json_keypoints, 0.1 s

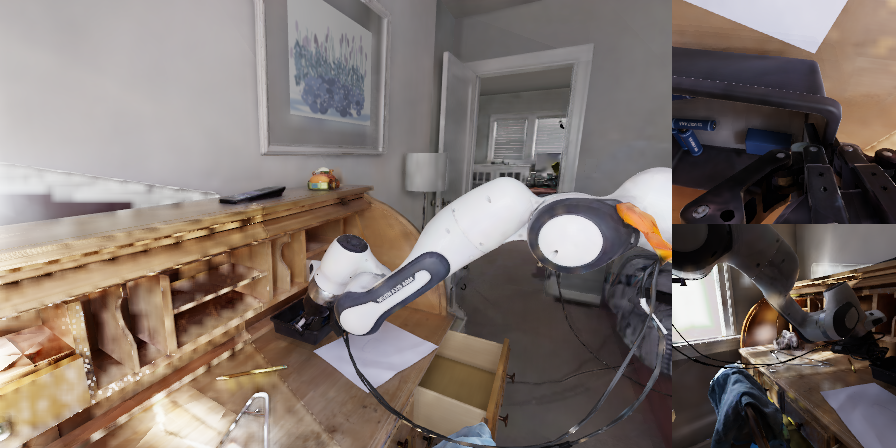R 859 217 61, 55 4 -83, -32 93 -17, 7. Camera 165 670 537, 75 -63 -21, -64 -77 -1
{"arm": {"points": [792.4, 211.6, 160.3, 863.2, 204.2, 62.8, 854.4, 229.4, 58.3]}}

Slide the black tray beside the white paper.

{"arm": {"points": [795.3, 212.0, 160.8, 865.7, 207.8, 63.1, 859.1, 226.6, 59.7]}}
